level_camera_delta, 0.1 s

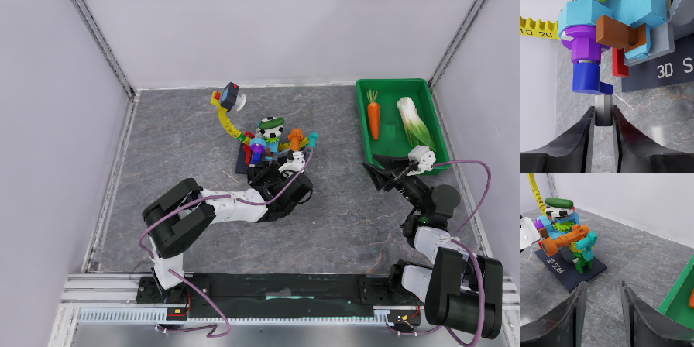R 262 746 441, -63 -15 76, 77 0 64, 33. L -56 845 475, -29 29 91, 60 80 -6, 16. Camera 948, -4 88 48, 100 4 0

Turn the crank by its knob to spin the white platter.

R500500500500500500499 L481492506501499499485
